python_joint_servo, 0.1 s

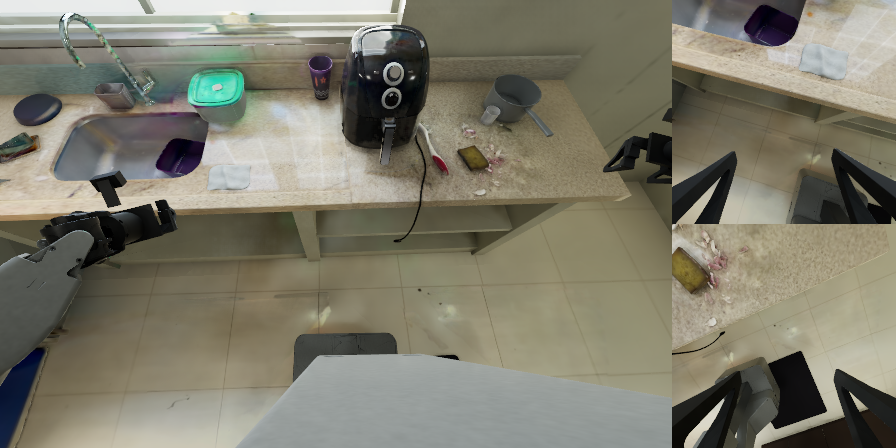R joints -32 -91 44 96 -139 -54 -49, 498 -621 260, 19 -8 -98, -37 -93 0, 89. L joints -46 63 28 -130 104 36 -54, 412 466 212, 55 17 -82, 30 -96 0, 89. Torso joints -146. Base. Head 0 65. Camera 164 61 736, 41 -2 -91, -1 -100 1
right.servo_j([-0.559, -1.597, 0.769, 1.672, -2.422, -0.948, -0.851])
right.gripper.move(0.089)
left.servo_j([-0.797, 1.094, 0.497, -2.265, 1.812, 0.632, -0.942])
left.gripper.move(0.089)
torso.move(-0.146)
base.move(0.000, 0.000, 0.000)
head.move(0.000, 1.139)

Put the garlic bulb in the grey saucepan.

base.move(0.009, 0.003, 0.000)
